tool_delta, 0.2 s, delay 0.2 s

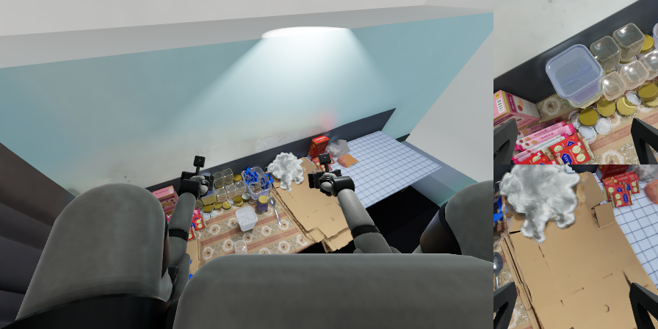R 339 627 520, 12 68 72, 98 -18 1, 89. L -226 630 515, -13 67 73, 98 21 -2, 89. Base. Camera 1004, -1 72 69, 100 1 0

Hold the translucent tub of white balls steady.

R500500500500500500500 L500500500 B519507494
